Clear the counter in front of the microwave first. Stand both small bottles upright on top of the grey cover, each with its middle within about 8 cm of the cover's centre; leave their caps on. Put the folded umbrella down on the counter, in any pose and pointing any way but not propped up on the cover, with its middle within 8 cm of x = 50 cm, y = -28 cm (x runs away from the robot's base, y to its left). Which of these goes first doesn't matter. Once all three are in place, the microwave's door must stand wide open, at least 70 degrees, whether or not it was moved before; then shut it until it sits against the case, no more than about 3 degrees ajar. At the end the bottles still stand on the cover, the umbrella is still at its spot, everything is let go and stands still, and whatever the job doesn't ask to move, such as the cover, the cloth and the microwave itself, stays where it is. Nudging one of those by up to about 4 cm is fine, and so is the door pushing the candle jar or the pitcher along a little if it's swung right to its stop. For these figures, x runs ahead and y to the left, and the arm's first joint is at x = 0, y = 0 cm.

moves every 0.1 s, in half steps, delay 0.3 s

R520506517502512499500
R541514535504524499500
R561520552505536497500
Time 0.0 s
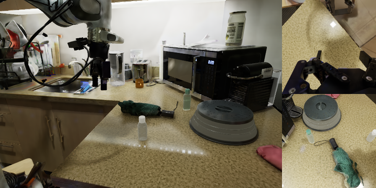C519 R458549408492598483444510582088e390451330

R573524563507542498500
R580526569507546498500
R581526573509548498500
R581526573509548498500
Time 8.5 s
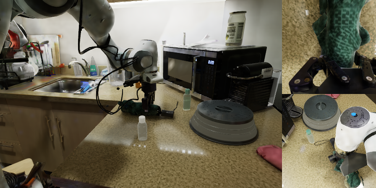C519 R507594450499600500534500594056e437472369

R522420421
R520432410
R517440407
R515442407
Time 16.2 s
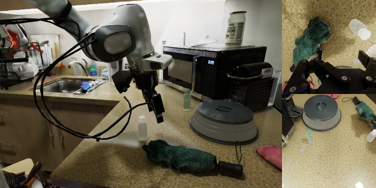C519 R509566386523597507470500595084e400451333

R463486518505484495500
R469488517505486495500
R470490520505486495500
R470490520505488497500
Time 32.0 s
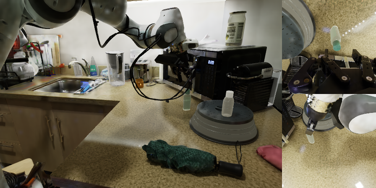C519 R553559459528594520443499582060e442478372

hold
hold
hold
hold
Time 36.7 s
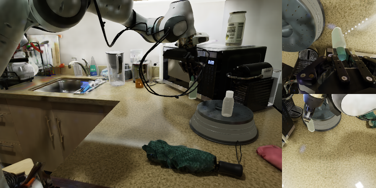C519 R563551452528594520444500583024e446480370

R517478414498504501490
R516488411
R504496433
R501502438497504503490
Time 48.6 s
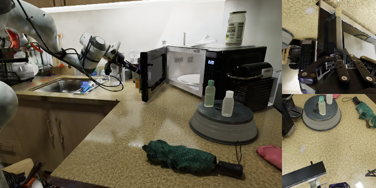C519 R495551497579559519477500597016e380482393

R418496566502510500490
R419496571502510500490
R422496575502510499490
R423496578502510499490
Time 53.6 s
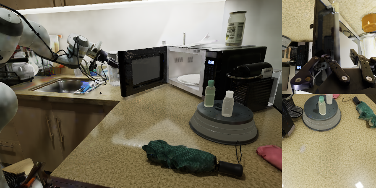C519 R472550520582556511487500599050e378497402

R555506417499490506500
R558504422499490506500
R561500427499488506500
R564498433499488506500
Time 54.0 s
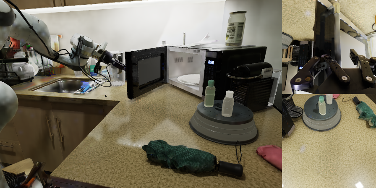C519 R481550511582556513485500599050e377490398

R567496436499488504500
R570494443501488504500
R575492446501488504500
R580492452501488504500
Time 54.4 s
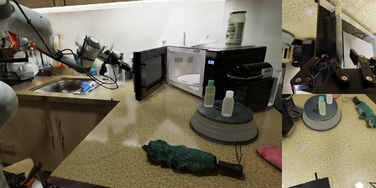C519 R492551500581557515481500598050e379484395

R583490455499488504500
R586488459500488502500
R585490463500486502500
R585490472501486502500
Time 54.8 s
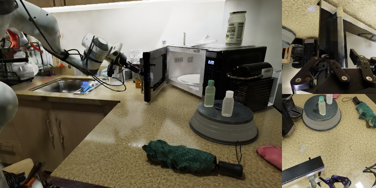C519 R504552492580557518478500598050e384482394

R585492473501486504500
R586490478501488504500
R589488483501488502500
R591482491502488500500
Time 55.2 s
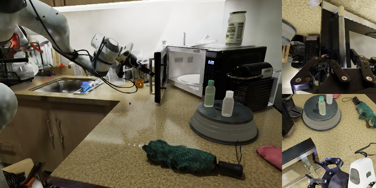C519 R517552487579557521474500597050e392481394

R594480496500488500500
R597482501500488500500
R600482504500488498500
R601482506500488498500
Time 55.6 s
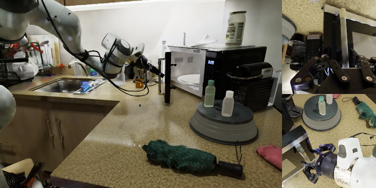C519 R530553483578558524471500596050e403480394

R603482509500488498500
R604486513500488498500
R605488518500488498500
R606492520500490498500
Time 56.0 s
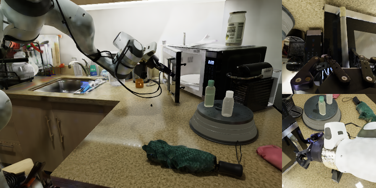C519 R542552482576559526467500595050e413482393

R608496522500490498500
R605506526500492498500
R597512526499494498500
R584518525
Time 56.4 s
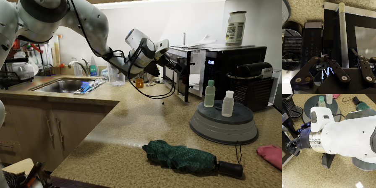C519 R556549484575559532462499592050e428485390

R563520520
R553522519
R545522517
R544522515
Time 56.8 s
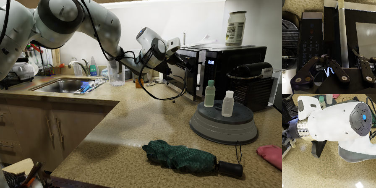C519 R566548486574558534459498591050e437490388

R540522512
R539522510496498499500
R537522509
R537524507
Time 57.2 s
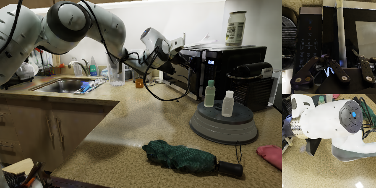C519 R571548488574558534459498591050e441495389

R535524507
R530526505
R522526503
R518526502
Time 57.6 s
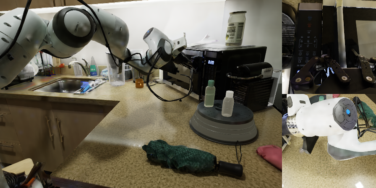C519 R574548489574557535458499591050e444498389

R514526501
R513526499
R513526499
R511524499
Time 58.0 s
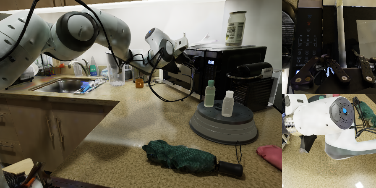C519 R575548490575557535458499591050e445501389

R508516500
R504508499
hold
R500496500
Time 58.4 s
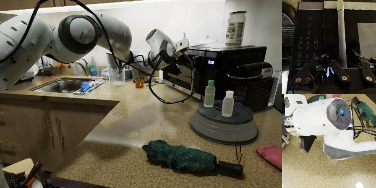C519 R577551489574558534458500591050e446503389

R498494500
R498496500
hold
hold
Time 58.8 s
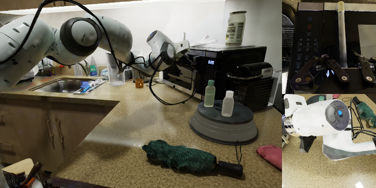C519 R577551490574558534458500591050e447504389

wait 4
R480490489
R462478480
R443466472
R430456466
R422454458
R419456453
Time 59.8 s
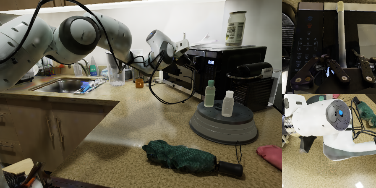C519 R575549489574558534458501591050e444500389

R436472458
R453486464
R469498474
R480502481
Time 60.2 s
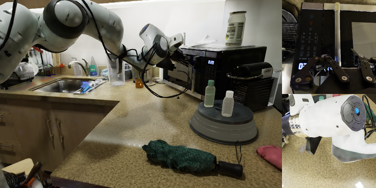C519 R567542487575558533458502591050e438491388

R487500486
R488498491
R490496491
R491496494
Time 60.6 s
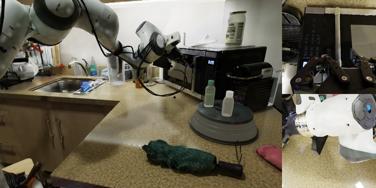C519 R565543484574559533458501591050e435486387

R495496497
hold
hold
hold
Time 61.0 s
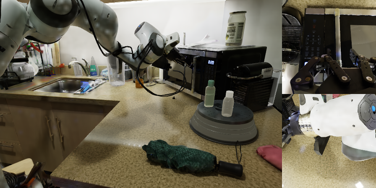C519 R563542483574558534458500591050e434485386

R503502503
R503502503
R503502503
R503502503
R503502503
R503502503
R503502503
R503502503
R503502503
R503502503
R503500503
R503500503
R503498503
R503498503
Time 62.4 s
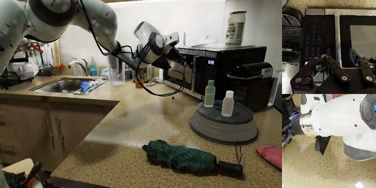C519 R563542483574558534458500591050e433484386

R503498503
R504498501
hold
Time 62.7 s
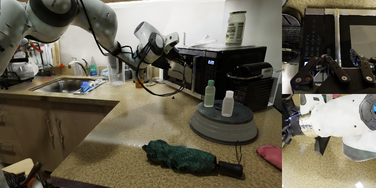C519 R563542483574558534458500591050e433485386

done
